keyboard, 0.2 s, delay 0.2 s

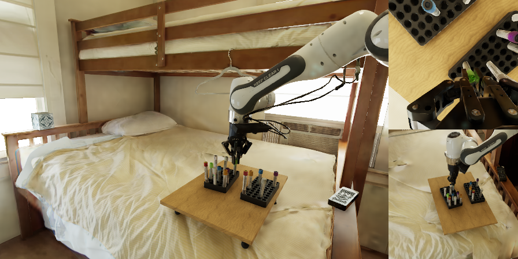R 186 320 843, 0 100 0, -96 0 -28, 16. Camera 617, 1 22 98, 100 -3 0

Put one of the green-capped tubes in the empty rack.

> d3 r42 s4 x16
